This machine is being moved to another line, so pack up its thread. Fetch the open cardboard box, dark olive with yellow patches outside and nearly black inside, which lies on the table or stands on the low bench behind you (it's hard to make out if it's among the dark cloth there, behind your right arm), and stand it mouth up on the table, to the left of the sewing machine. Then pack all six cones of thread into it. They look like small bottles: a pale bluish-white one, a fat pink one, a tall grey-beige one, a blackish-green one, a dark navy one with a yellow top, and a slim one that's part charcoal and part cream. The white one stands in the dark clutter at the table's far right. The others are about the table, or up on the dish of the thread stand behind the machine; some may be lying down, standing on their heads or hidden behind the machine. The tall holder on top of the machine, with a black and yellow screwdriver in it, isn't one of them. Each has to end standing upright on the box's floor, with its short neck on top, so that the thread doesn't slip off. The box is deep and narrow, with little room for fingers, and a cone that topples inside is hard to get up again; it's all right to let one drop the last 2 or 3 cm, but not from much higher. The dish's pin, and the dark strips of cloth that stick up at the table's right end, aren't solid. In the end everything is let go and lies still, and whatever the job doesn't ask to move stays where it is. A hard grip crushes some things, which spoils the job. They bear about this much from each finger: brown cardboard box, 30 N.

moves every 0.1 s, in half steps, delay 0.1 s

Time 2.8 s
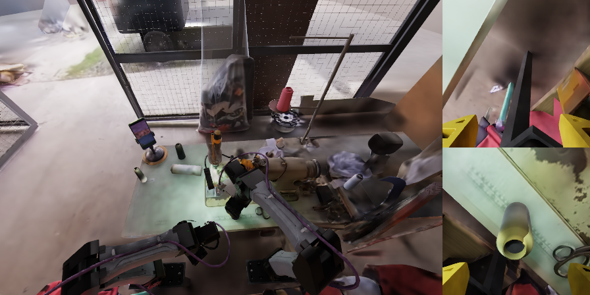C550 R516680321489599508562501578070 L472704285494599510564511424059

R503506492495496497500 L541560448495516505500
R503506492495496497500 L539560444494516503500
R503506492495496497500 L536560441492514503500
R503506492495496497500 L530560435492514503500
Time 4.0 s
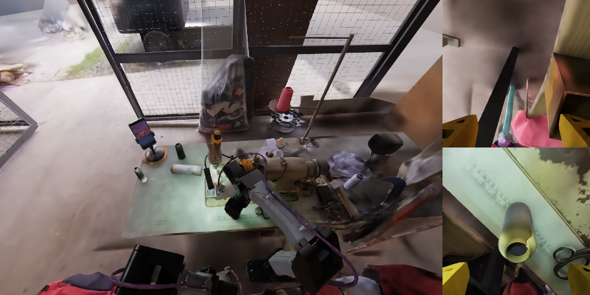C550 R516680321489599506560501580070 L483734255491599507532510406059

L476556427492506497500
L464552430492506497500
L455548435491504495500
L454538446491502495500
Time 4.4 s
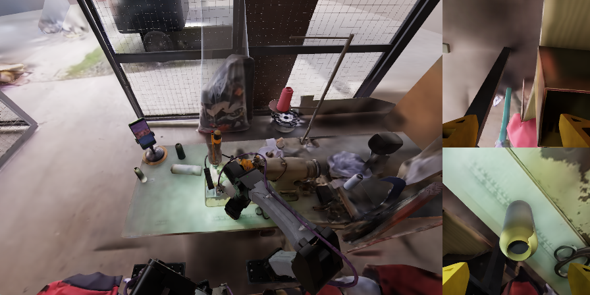C550 R516681321490599506560502580070 L478742244493600505524506403059

L455530454493500495500
L461522465493498495500
L464518471494498497500
L467516480496496499500
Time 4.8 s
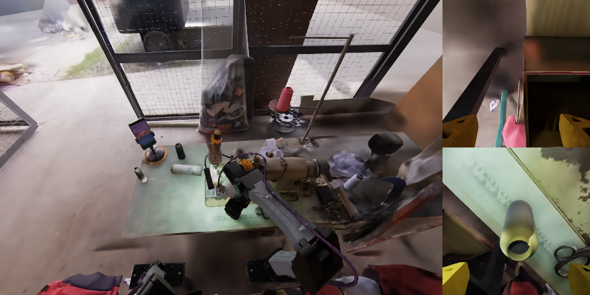C550 R516681321490599506560502580070 L472747237498600502519502402059

L470514484496496501500
L472512488
L472510490498498502500
L473510492
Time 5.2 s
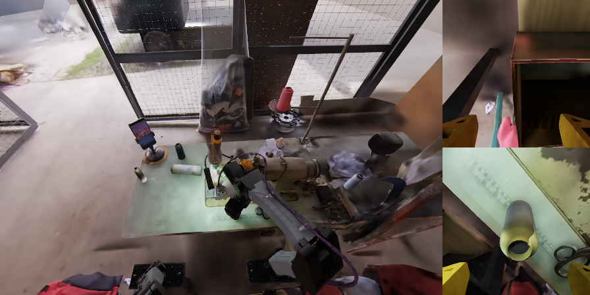C550 R516681321490599506560502580070 L469748234501600499518499402059

L471510496501498504500
L469510498501498504500
L469510498
L474508502
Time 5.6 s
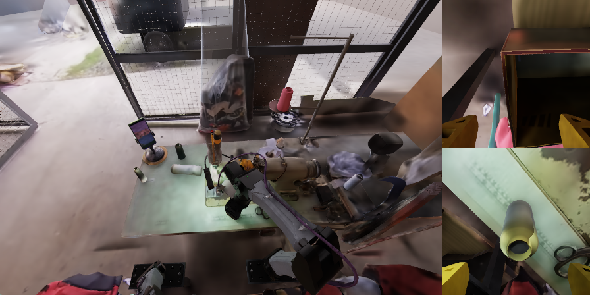C550 R516681321490599506560502580070 L467749232502600498517498402059

L482506502
L485504506501498506500
L483504508503498506500
L483504508503498506500
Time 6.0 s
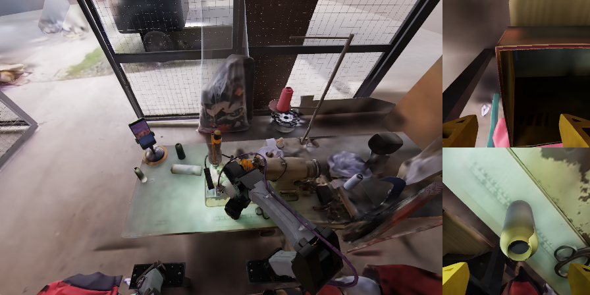C550 R516681321490599506560502580070 L466750231503600497517496402059

L483504510503498508500
L485502508503498506500
L487502506
L491500505
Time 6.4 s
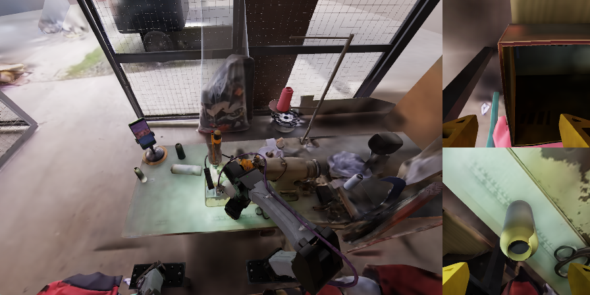C550 R516681321490599506560502580070 L465750232502600497518497402059

L493500505
L497500505
L497500505
L497500505
L497500505
L497500505
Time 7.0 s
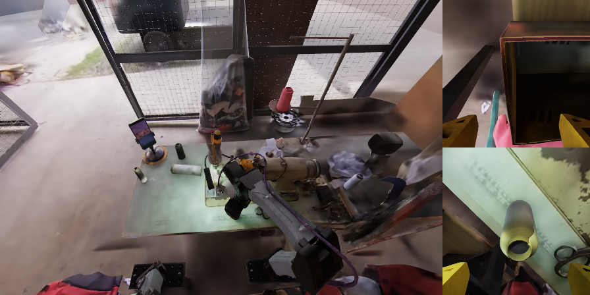C550 R516681321490599506560502580070 L464750232501600497519497402059

hold
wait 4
L500504500
L500508502
L499522504
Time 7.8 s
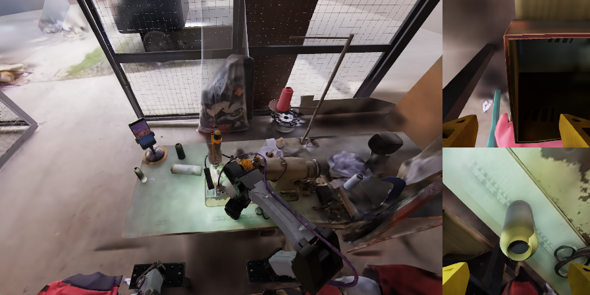C550 R516681321490599506560502580070 L464751233500600498519498402059

L503532504
L510542497495500497500
L518540487493500493500
L525536478491500491500
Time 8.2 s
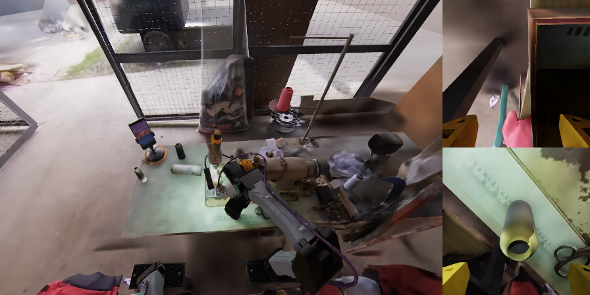C550 R516681321490599506560502580070 L460756237495600503519504402059

L532530469488500487500
L534526467486500488500
L530522472488500487500
L527520476490500489500
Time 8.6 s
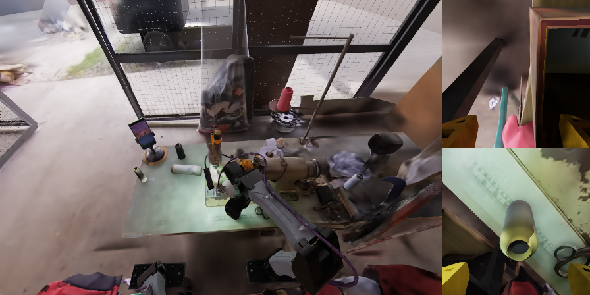C550 R516681321490599506560502580070 L460761237496600503519504402059

L527516476491500491500
L527516478491500491500
L525516478491500491500
L522512481491500491500
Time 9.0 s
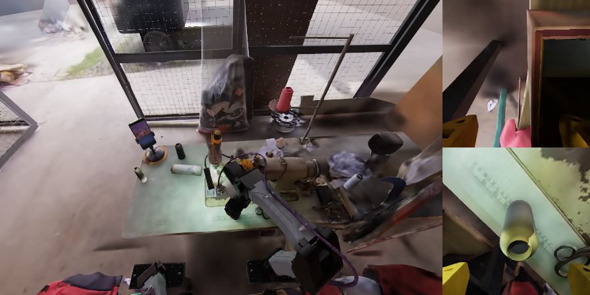C550 R516681321490599506560502580070 L461763236496600502519503402059

L524508481491500491500
L522504481493500493500
L520502483493500493500
L518502485493500495500
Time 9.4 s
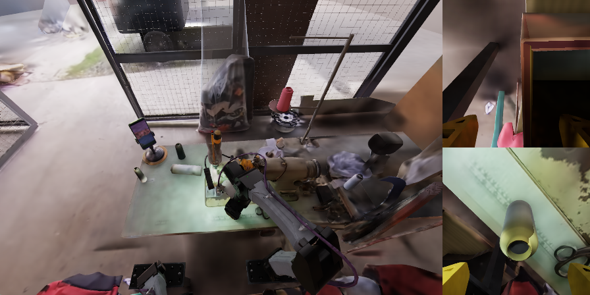C550 R516681321490599506560502580070 L461764235498600501519501402059

L518502485493500495500
L516502488495500495500
L513502490
L507502495
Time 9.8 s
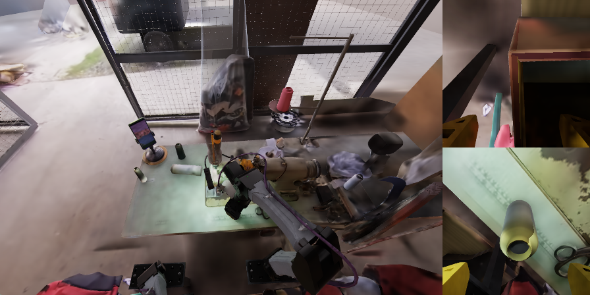C550 R516681321490599506560502580070 L463764234499600499519499402059

L504502497
hold
hold
hold
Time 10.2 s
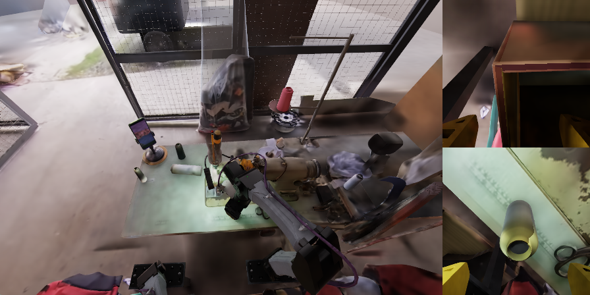C550 R516681321490599506560502580070 L464765233500600498519498402059

L500500502500500500460
L500500502500500500460
L500500502500500500470
L498500500500500500491
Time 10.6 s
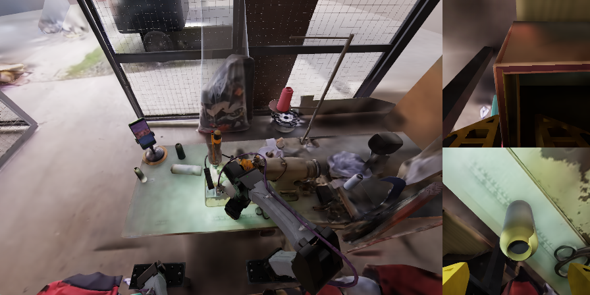C550 R516681321490599506560502580070 L464765233500600498519498402018

L498500500500500500495
hold
hold
hold
L498498500500500500493
